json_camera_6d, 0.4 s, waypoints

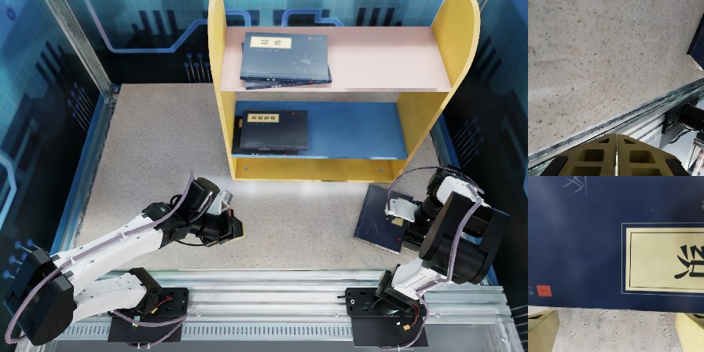R 420 159 979, -2 55 84, 40 -76 51, 75. L -60 151 890, 68 31 66, 72 -40 -56, 0. Camera 945, -1 -50 -86
{"right": {"position": [0.420, 0.159, 0.979], "rotation": [-0.916, -0.343, 0.206, 0.400, -0.762, 0.510], "gripper": 0.075}, "left": {"position": [-0.060, 0.151, 0.890], "rotation": [-0.092, -0.865, 0.493, 0.724, -0.398, -0.563], "gripper": 0.000}}

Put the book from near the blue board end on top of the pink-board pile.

{"right": {"position": [0.385, 0.122, 1.004], "rotation": [-0.983, -0.148, 0.108, 0.182, -0.852, 0.491], "gripper": 0.075}, "left": {"position": [-0.060, 0.151, 0.890], "rotation": [-0.091, -0.865, 0.493, 0.723, -0.398, -0.565], "gripper": 0.000}}
